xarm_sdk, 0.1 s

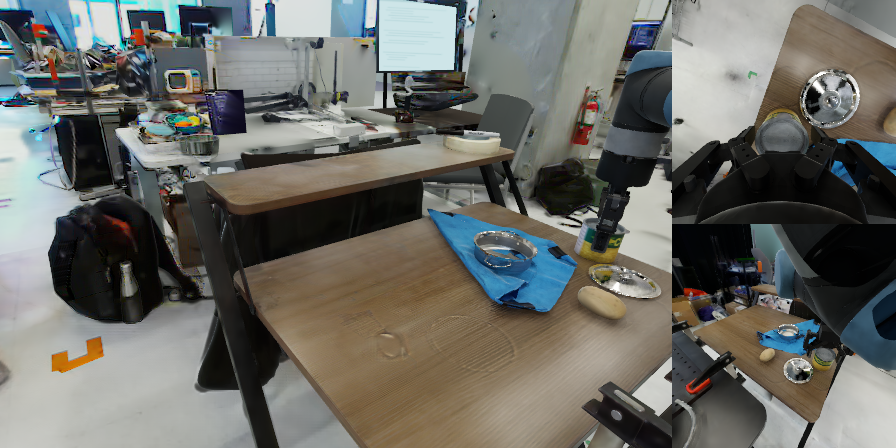R 583 -298 32, -1 -1 -100, -44 90 0, 85. Camera 275 434 340, 77 -47 -43, -50 -86 4
arm.set_servo_cartesian([582.7, -298.1, 32.4, -179.9, -0.5, -154.0])
arm.set_gripper_position(847)

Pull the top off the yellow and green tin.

arm.set_servo_cartesian([583.1, -298.5, 32.1, -179.8, -0.5, -154.0])
arm.set_gripper_position(810)
